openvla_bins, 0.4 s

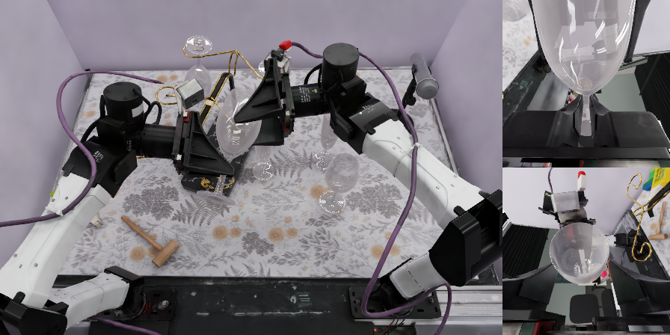R -13 -72 673, -99 13 2, 7 34 94, 91. L -41 0 647, 99 9 6, 8 -29 -95, 11. Camera 940, -2 -52 -85

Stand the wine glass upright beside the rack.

120 127 129 129 128 128 254 128 128 129 127 128 128 0
